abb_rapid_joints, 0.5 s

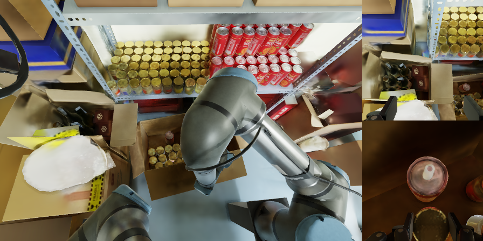R joints -37 -155 -130 23 69 72, 434 -116 103, 38 -14 -91, -35 -94 0, 50. L joints -45 -53 -110 -85 72 40, 374 367 794, 49 2 -87, 2 -100 -1, 87. Camera 148 58 1026, 41 -8 -91, -9 -100 4
T_ROB_R: MoveAbsJ [-37.2,-155.5,-130.3,23.3,68.8,71.8], vmax, fine, tool0;
T_ROB_R: g_MoveTo 50.2;
T_ROB_L: MoveAbsJ [-45.5,-53.3,-109.6,-85.1,71.8,39.7], vmax, fine, tool0;
T_ROB_L: g_MoveTo 87.1;

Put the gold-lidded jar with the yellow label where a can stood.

T_ROB_R: MoveAbsJ [-36.8,-131.7,-135.0,8.3,72.0,57.7], vmax, fine, tool0;
T_ROB_R: g_MoveTo 30.0;
T_ROB_L: g_MoveTo 87.2;
